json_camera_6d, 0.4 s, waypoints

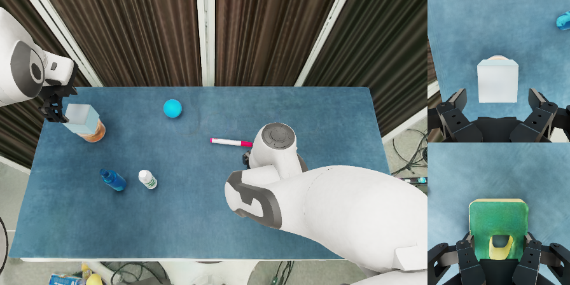R 139 111 883, 1 39 92, 64 70 -30, 57. L -418 -105 804, 1 38 92, -8 92 -38, 85. Camera 877, -2 -38 -93
{"right": {"position": [0.139, 0.111, 0.883], "rotation": [0.766, -0.597, 0.237, 0.642, 0.704, -0.304], "gripper": 0.057}, "left": {"position": [-0.418, -0.105, 0.804], "rotation": [0.997, 0.066, -0.042, -0.077, 0.921, -0.383], "gripper": 0.085}}

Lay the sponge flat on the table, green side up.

{"right": {"position": [0.139, 0.114, 0.879], "rotation": [0.771, -0.593, 0.234, 0.637, 0.708, -0.305], "gripper": 0.017}, "left": {"position": [-0.418, -0.105, 0.804], "rotation": [0.997, 0.066, -0.043, -0.077, 0.921, -0.383], "gripper": 0.085}}
